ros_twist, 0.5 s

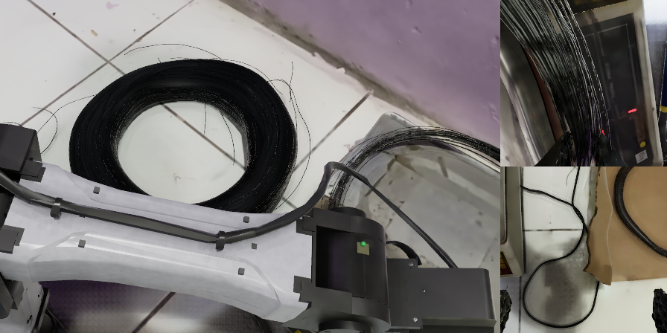R 275 -356 324, 50 0 -87, -1 -100 0, 94. L 291 4 137, 36 -5 -93, -91 19 -36, 18. Camera 96 6 700, 37 34 -87, 67 -74 0

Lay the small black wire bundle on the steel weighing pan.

right_twist: {linear: {x: 0.000, y: 0.000, z: 0.000}, angular: {x: 0.00, y: 0.00, z: 0.00}}
right_gripper: {position: 0.094}
left_twist: {linear: {x: 0.006, y: -0.004, z: -0.001}, angular: {x: -0.01, y: -0.01, z: -0.01}}
left_gripper: {position: 0.054}
